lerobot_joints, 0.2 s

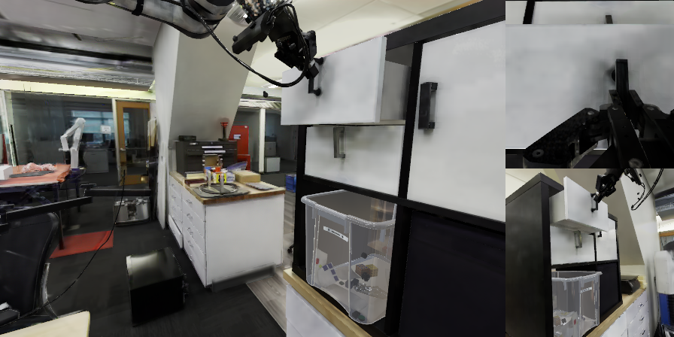R joints -2 -12 3 -101 -4 137 5, 658 19 691, 73 -3 -68, 4 100 0, 14. Camera 227 -454 542, 49 86 -15, 87 -49 2
{"j1.pos": -1.5, "j2.pos": -11.7, "j3.pos": 3.4, "j4.pos": -101.1, "j5.pos": -3.6, "j6.pos": 137.0, "j7.pos": 5.4, "grip.pos": 16}

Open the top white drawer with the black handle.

{"j1.pos": -0.9, "j2.pos": -14.3, "j3.pos": 3.0, "j4.pos": -104.4, "j5.pos": -2.4, "j6.pos": 138.5, "j7.pos": 3.6, "grip.pos": 0}
